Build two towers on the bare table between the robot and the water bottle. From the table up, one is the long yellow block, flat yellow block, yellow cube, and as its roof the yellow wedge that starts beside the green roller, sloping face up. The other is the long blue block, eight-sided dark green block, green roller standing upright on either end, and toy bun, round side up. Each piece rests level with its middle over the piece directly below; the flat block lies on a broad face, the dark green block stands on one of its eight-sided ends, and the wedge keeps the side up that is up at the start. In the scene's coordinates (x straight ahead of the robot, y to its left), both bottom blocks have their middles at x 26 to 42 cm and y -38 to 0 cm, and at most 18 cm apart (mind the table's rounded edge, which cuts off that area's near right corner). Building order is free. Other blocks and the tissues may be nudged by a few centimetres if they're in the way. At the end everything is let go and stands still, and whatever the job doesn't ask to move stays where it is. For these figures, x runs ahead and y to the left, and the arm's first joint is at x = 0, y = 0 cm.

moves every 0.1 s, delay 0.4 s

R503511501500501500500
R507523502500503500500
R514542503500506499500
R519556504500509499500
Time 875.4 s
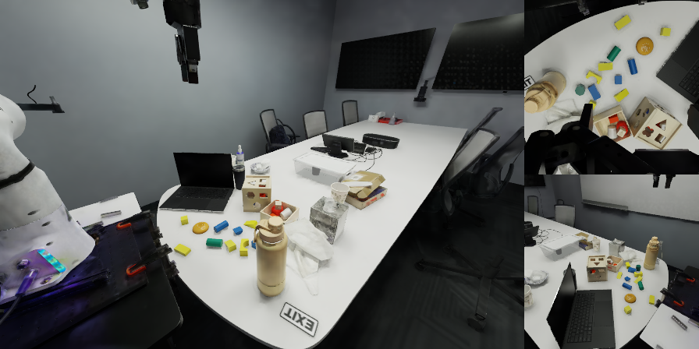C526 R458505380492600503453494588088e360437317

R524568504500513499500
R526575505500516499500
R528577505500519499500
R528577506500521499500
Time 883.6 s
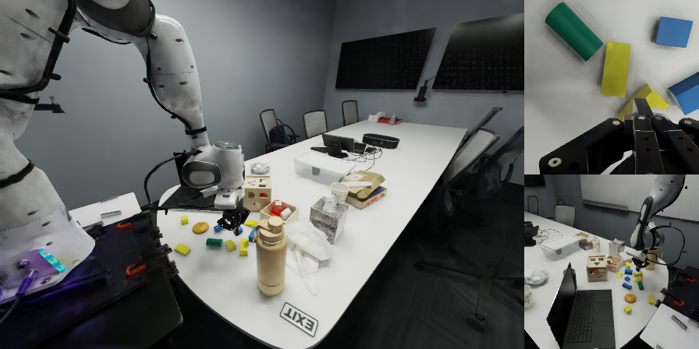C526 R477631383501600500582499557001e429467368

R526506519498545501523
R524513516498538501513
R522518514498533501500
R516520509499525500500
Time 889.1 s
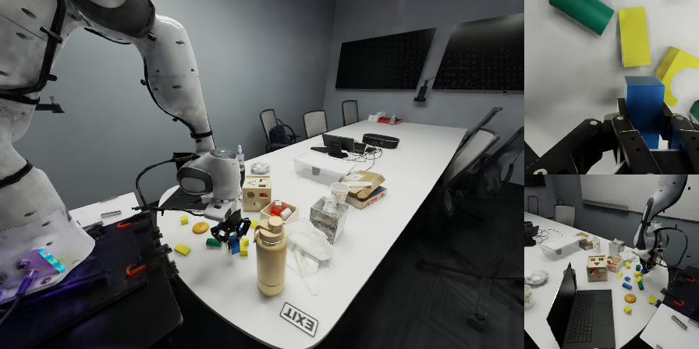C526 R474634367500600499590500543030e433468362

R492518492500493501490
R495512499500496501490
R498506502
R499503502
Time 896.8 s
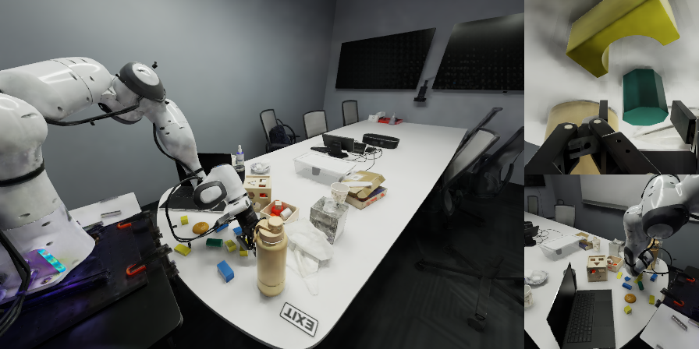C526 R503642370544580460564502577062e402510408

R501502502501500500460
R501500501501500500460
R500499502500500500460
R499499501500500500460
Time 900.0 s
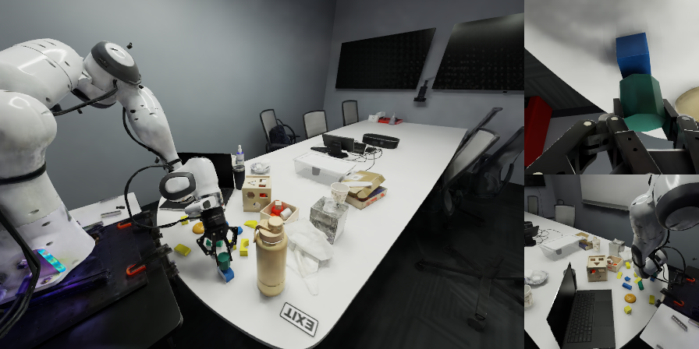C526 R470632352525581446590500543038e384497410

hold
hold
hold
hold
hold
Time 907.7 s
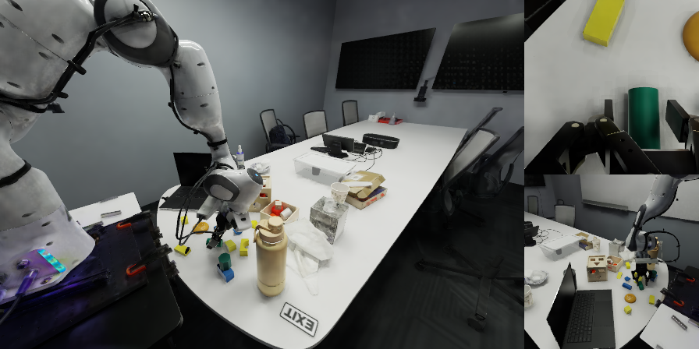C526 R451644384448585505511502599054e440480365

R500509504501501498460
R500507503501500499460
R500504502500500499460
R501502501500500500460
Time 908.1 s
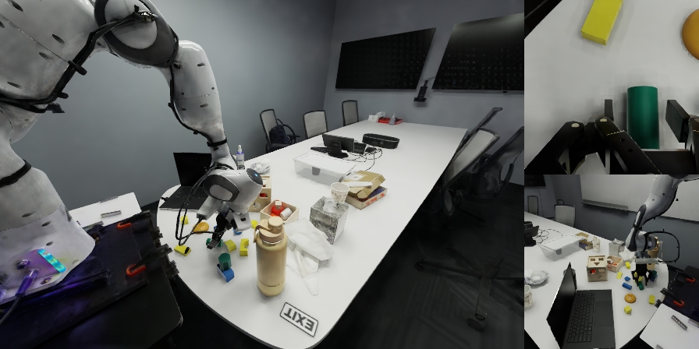C526 R451644385449586505512501599054e440480365

R503492501500505499469
R503484500500510499471
R505473495499519496471
R506462489498526495471
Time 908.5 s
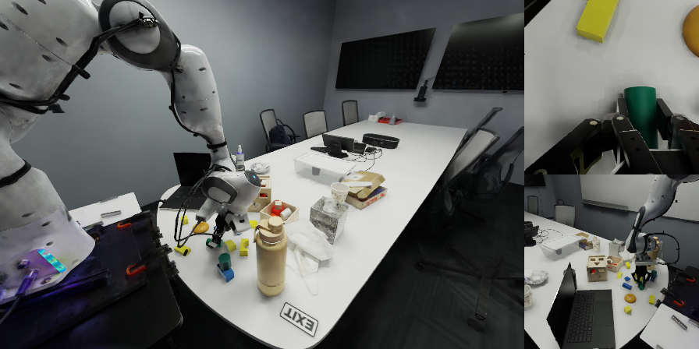C526 R451646386450586506513501599030e440482365

R507456483496533491490
R508453480494536488490
R507455477490536484490
R505458476487534482490
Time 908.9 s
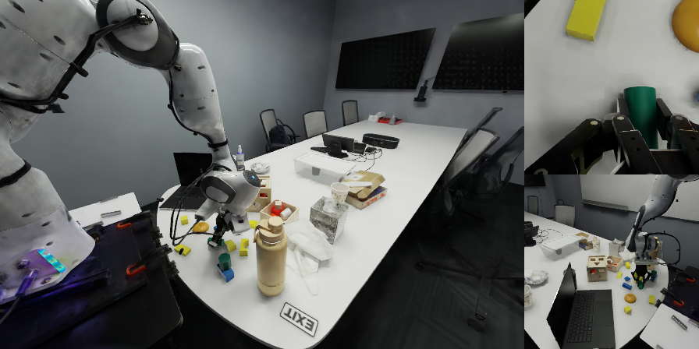C526 R453645386454588511523500597030e440479364

R504461477482531479490
R505465477479529478490
R504470480476524478490
R503475486480517483490
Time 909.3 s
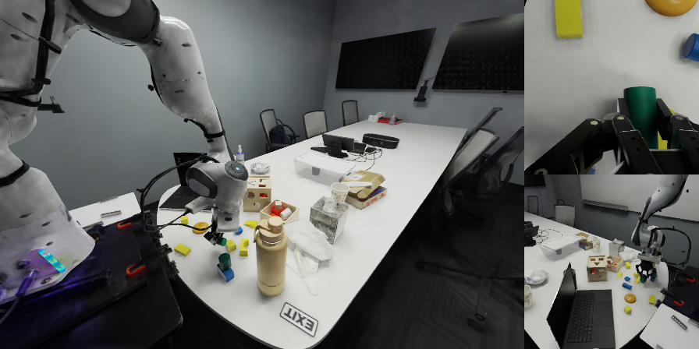C526 R458637380473594518555500583030e435469360

R502481487481514484490
R505482489484512485490
R505489484481511487490
R510489484480509486490
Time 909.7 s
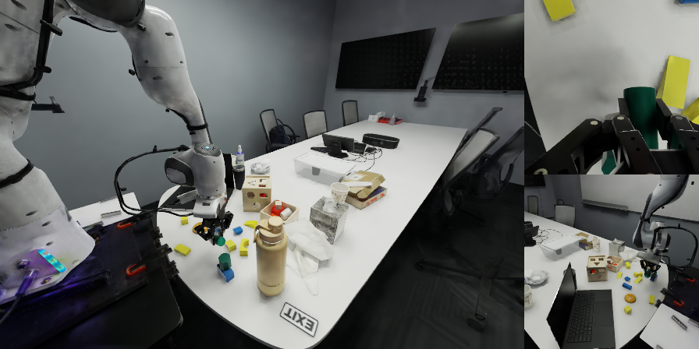C526 R461629372497600500576502565030e425463367

R510493479475509485490
R512493483476508485490
R516493476467508480490
R522492469459508477490
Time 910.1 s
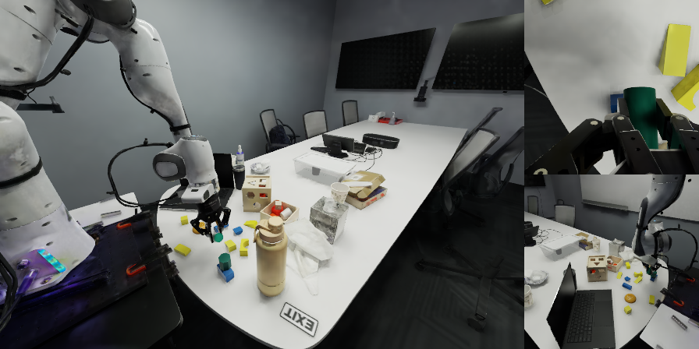C526 R461624369511598482583501555030e407464384

R529494466456506475490
R535496465456504473490
R534502470464502477490
R530506475471502482490
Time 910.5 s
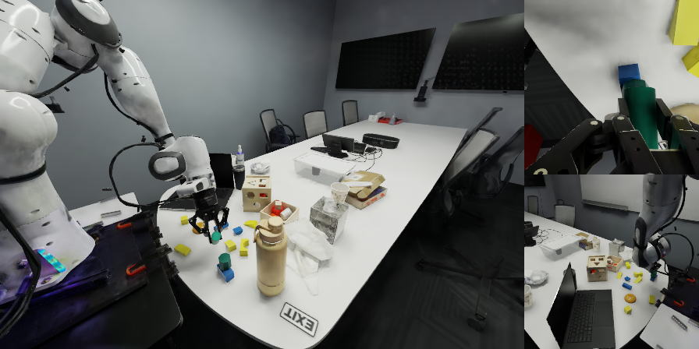C526 R461621364520589458588502548030e380478402

R523504483481502488490
R515503490489502494490
R507500494494503497490e506512501
R500498496496503499490
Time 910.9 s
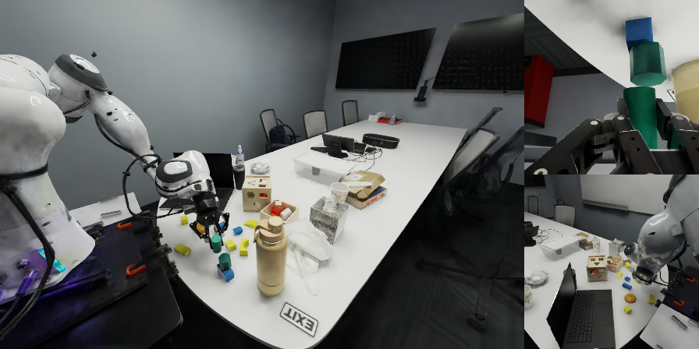C526 R465621357534562429589502545030e353508410

R496497497497504500490
R495498496498504500490
R497498497498504501490
R498498498
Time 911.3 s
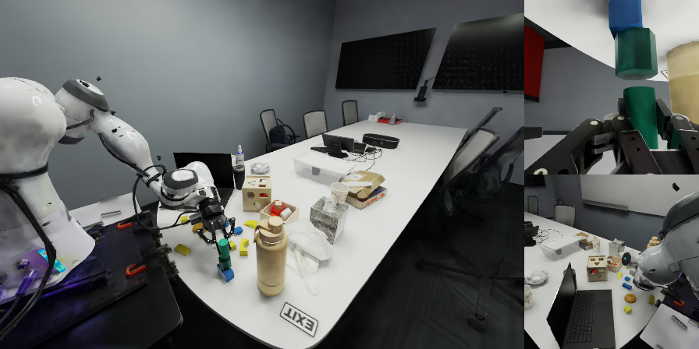C526 R471623354540551424589499546030e350522409

hold
hold
R497500501
R497500501
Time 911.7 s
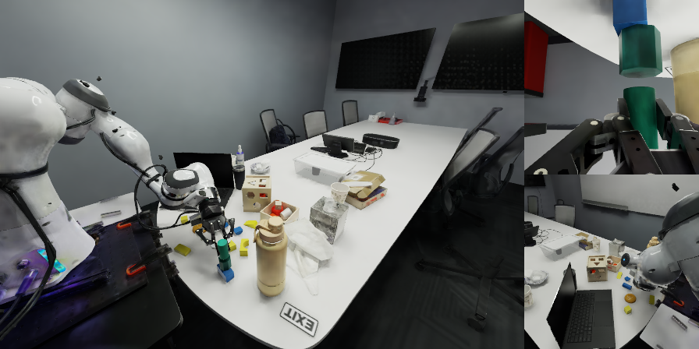C526 R470622354538549422590500544029e350522409

R498500501
hold
hold
hold
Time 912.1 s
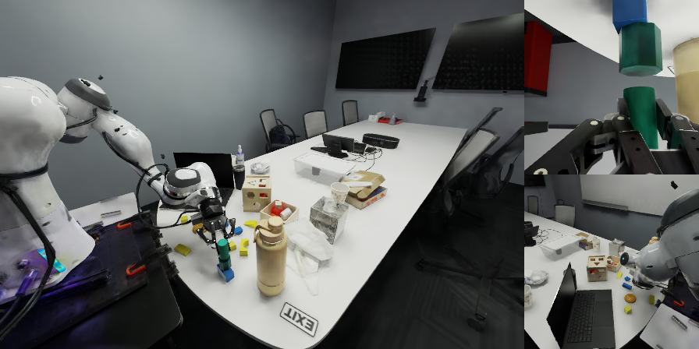C526 R471622353537549421591501542029e352522410

hold
R500504500
R500508502500499499490
R500510502
R500512502e508500502
R501510501e510498503
R502509501
R502508502
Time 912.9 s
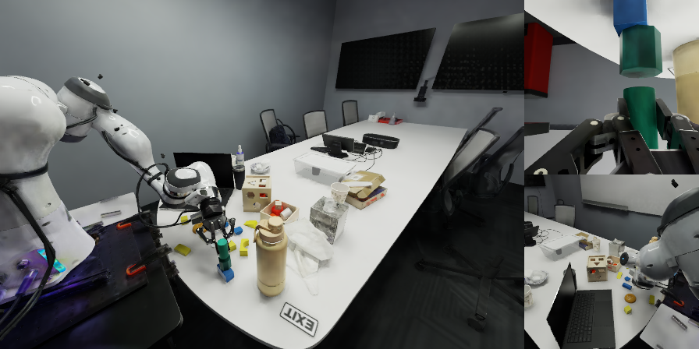C526 R470623354536550421591501542029e352521410

R502508503
R502507503
R501507503e509493503
R501506502502499500525e510492503
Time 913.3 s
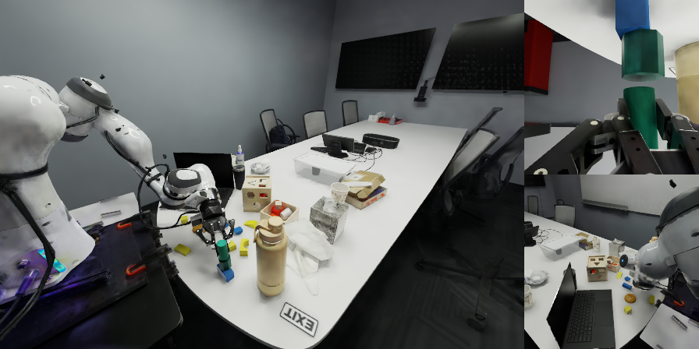C526 R470624354537548420591501542029e353521410

R500505501502500500525
R500502501501500501525
R500500500500500500516
R497490505500500500507
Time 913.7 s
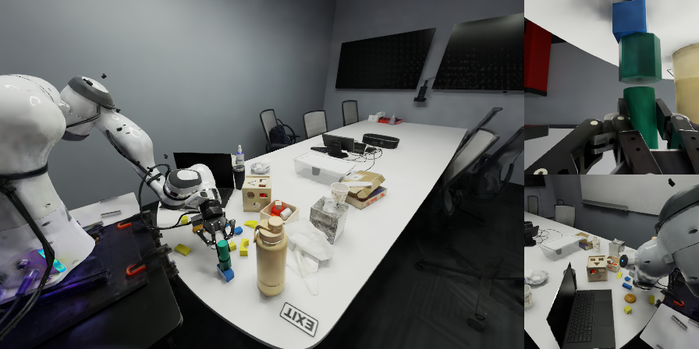C526 R470625354537548421590500543029e354520410

R495480510e492480498
R490461518e482467494
R485444525
R492444537505504503500
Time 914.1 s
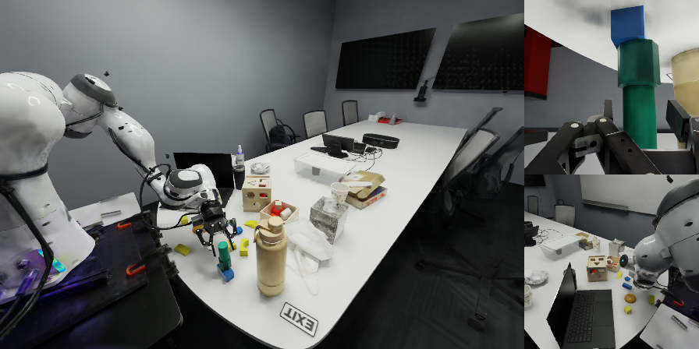C526 R470626355537550421590500543054e356518411

R501451547510507506500
R519471545517510510519
R534488541523513514519
R545505533528515515517
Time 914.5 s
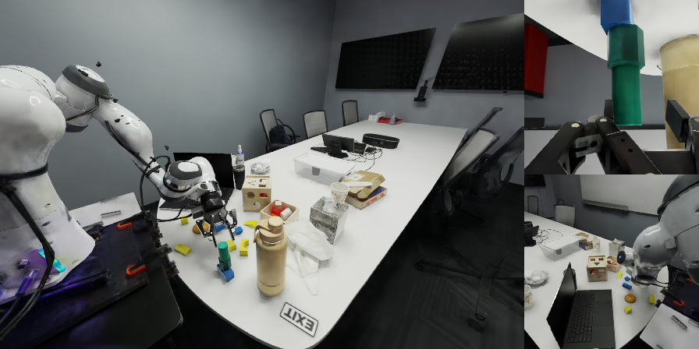C526 R471617361538550423590499544054e355511410

R550516529531517516507
R551521529534516515500
R548527532536515513500
R545531534536513511500
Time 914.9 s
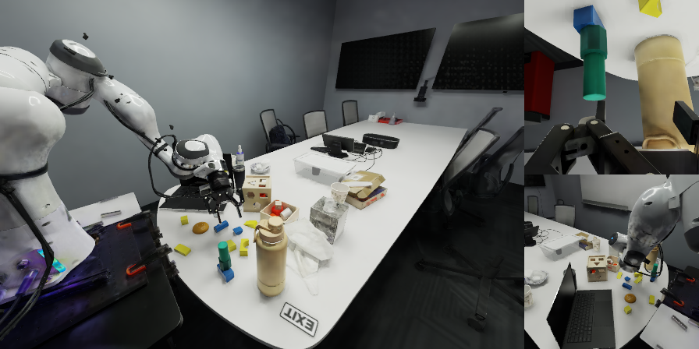C526 R476609374530564430593496537070e362497409

R543533535536512509500
R541536534534511506500
R540538533531510505500
R534540529525507504500
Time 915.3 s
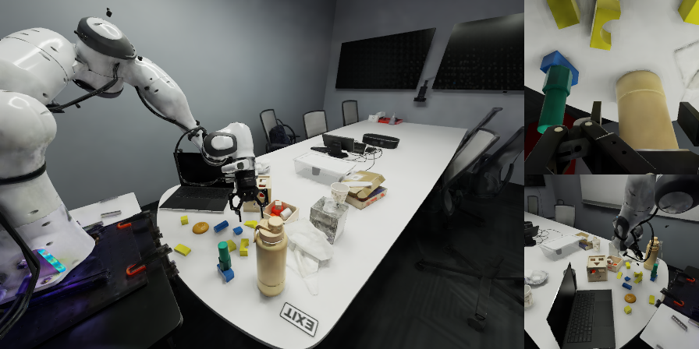C526 R494614378510587451598498517073e392487405

R528541526521505503500e548523476
R516540523515502502500e534525485
R507540519510500502500
R499534515505499501500
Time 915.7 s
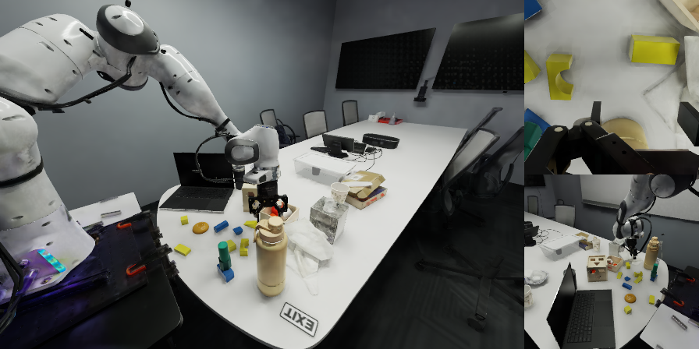C526 R509622384502598482600498502073e415484394

R495529513502498501500
R492524511501497501500
R491521509500497502500
R491519507500497502500
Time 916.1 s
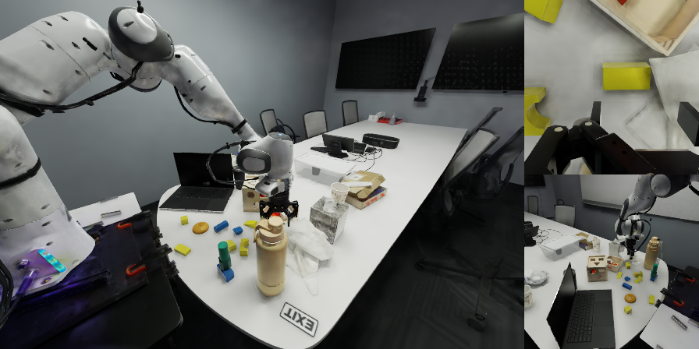C526 R517628387501600498600499495073e427487387

R491519506500497502500
R491517505500497502500
R494512504
R497506502
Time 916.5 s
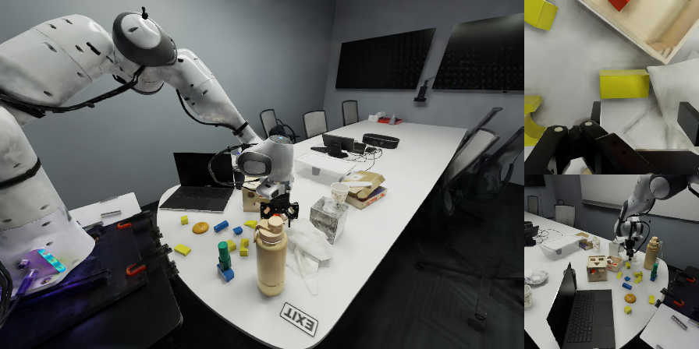C526 R517630388501600499600499495073e428489387

R499500502
R500497500
R499496499
R499496498
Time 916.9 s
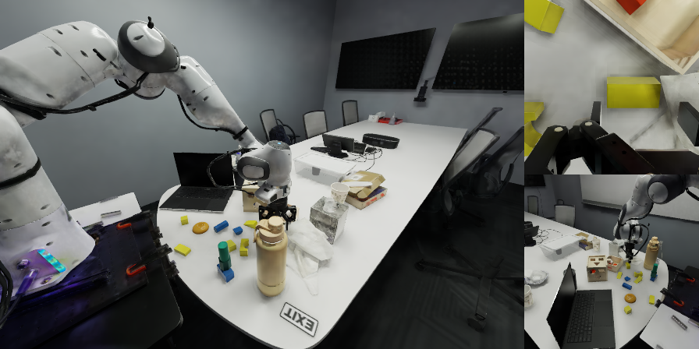C526 R515635390500600499600500497073e428492388

R498496498
R498497499
R498497500
R498497501
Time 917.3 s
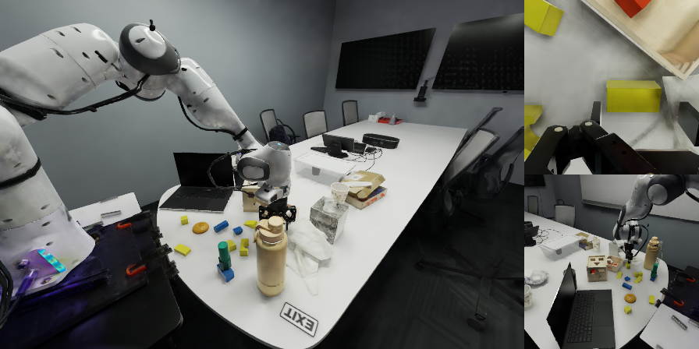C526 R515635390500600499600500498073e428493389

R498497501
R498498501
R498498500
R498499499
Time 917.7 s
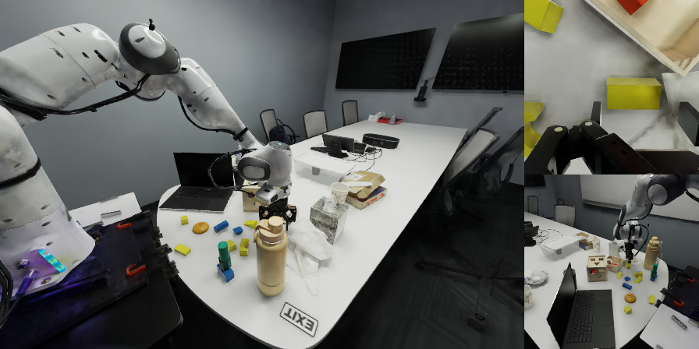C526 R515635390499600499600500498073e428493389

R498499499
R498500498
R498500498
hold
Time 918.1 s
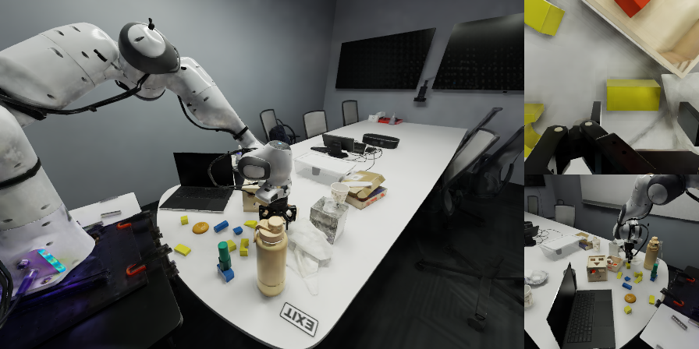C526 R516634390499600500600501498073e428493388

hold
hold
hold
hold
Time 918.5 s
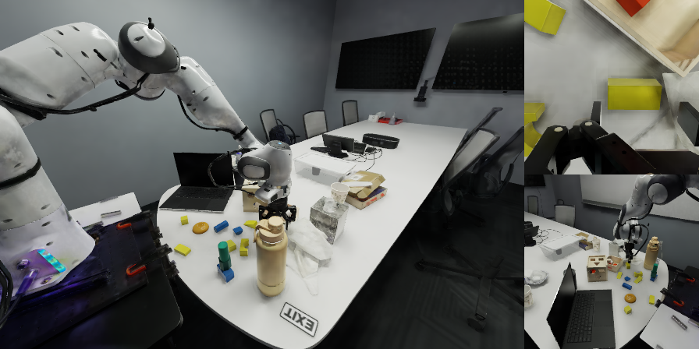C526 R515634390499600500600501498073e428492388

hold
hold
hold
R503506501
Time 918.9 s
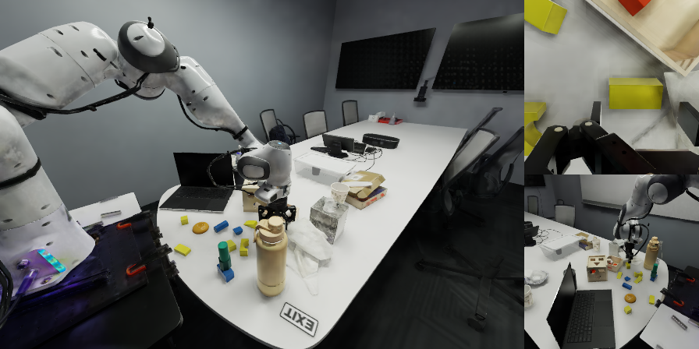C526 R515634390499600500600501498073e428492388

R505512502
R506518502
R506524502
R507528502
R508530503
R510529503
R511527503
R510526502
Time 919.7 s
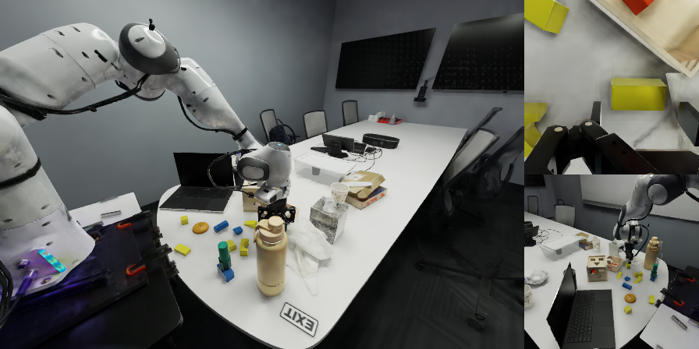C526 R514636390498600499600502498073e428493389

R509526502
R507525501
R507522501
R508518501
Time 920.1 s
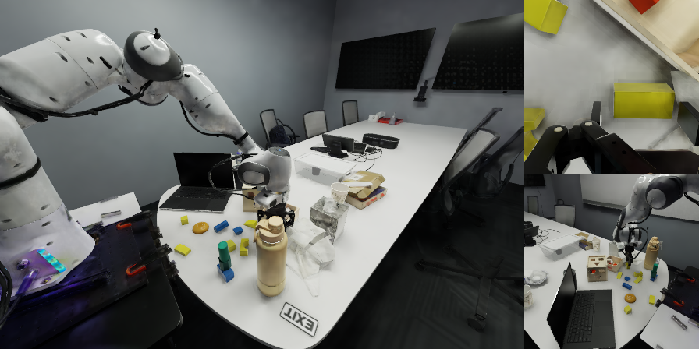C526 R514640390497600499600503498073e429497389

R509514502501500497500
R510512503501500497500
R510511503
R509511502
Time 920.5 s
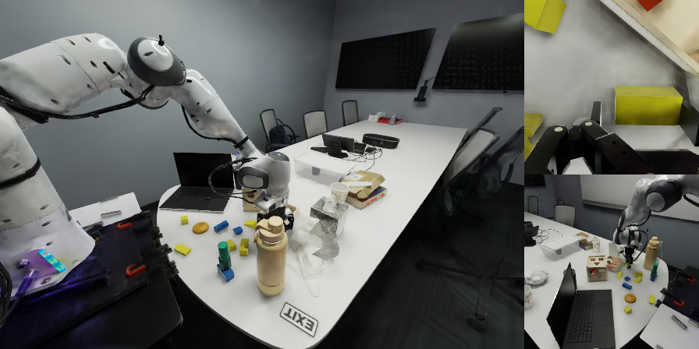C526 R513644389497600499600503498073e430499389

R509511502
R508510502500501498460
R506508501500500499460
R504504501500500499460
